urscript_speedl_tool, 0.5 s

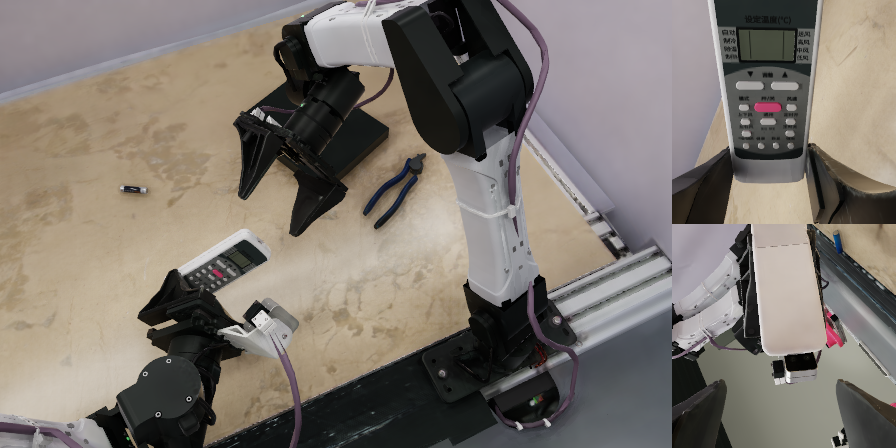R -87 561 363, -59 34 -73, 61 79 -13, 80. L -186 626 284, 6 15 99, 55 82 -16, 54. Camera 731, -1 86 52, 100 1 0

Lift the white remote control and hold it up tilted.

speedl(in_tool([0.001, 0.001, 0.000, 0.00, 0.00, 0.00]), a=5) # right
rq_move(38) # right
speedl(in_tool([-0.001, 0.000, 0.001, -0.01, -0.01, 0.00]), a=5) # left
rq_move(141) # left
